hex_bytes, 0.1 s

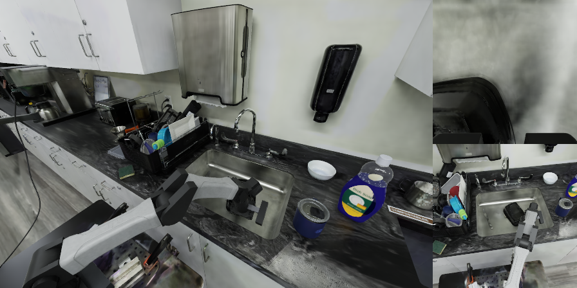R 74 684 505, 19 94 27, -46 33 -82, 10. Camera 721, -1 52 85, 100 3 0

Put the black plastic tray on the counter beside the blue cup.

7FE804803800800800D93
